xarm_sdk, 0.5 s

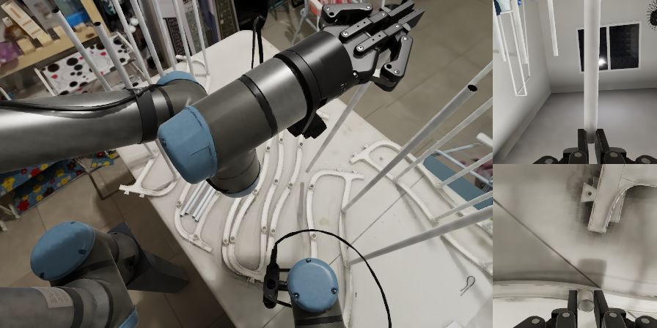R 353 -80 29, 10 -10 -99, 74 67 0, 18. L 573 116 566, 99 -11 11, 10 99 8, 11. Camera 235 -2 774, 28 36 -89, 78 -63 -1
right.set_servo_cartesian([353.1, -80.3, 28.6, 179.9, 8.1, 132.4])
right.set_gripper_position(173)
left.set_servo_cartesian([573.4, 116.5, 565.6, 35.7, 82.3, 29.9])
left.set_gripper_position(105)

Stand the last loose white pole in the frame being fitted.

right.set_servo_cartesian([353.2, -80.5, 28.5, 179.9, 8.1, 132.4])
right.set_gripper_position(4)
left.set_servo_cartesian([575.2, 126.4, 547.1, 0.5, 82.7, -2.6])
left.set_gripper_position(0)
